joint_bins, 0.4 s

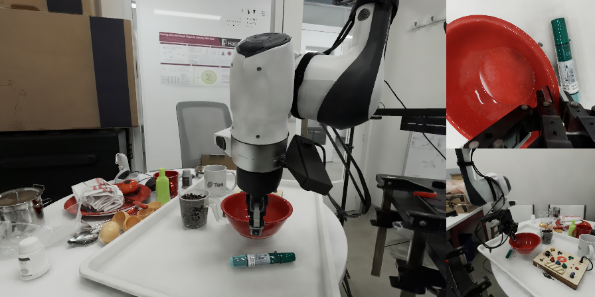R joints 9 32 3 -134 -62 155 56, 455 87 81, 8 -32 -94, -25 91 -33, 4. Camera 345 492 322, 40 -90 -19, -91 -41 0

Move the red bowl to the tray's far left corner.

136 135 142 148 150 110 121 0
